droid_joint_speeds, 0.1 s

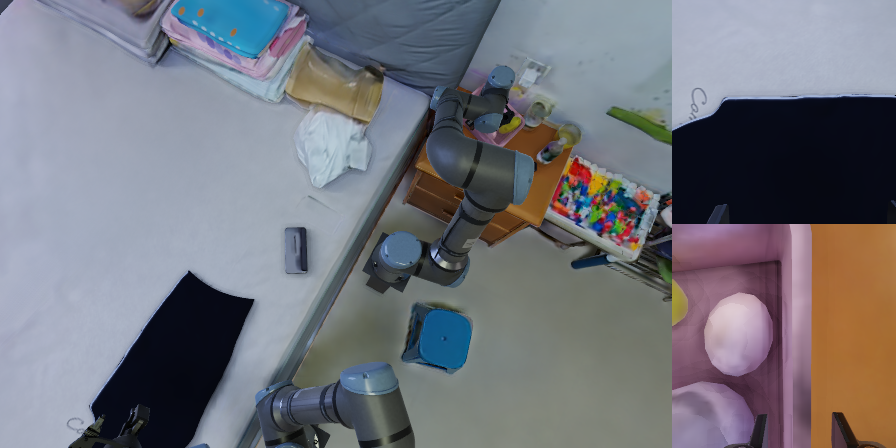R joints -169 -111 -106 -49 87 123, -36 -944 69, -4 -8 -100, 39 92 -9, 40. L joints -45 -53 -109 -86 70 43, 374 396 428, 49 1 -87, -2 -100 -2, 88. Camera 46 -6 1445, 13 -24 -96, -88 -48 0

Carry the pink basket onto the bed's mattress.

[0.00, -0.02, -0.02, 0.05, 0.00, 0.00, 0.55, 0.00, 0.00, 0.00, 0.00, 0.00, 0.00, 0.00]
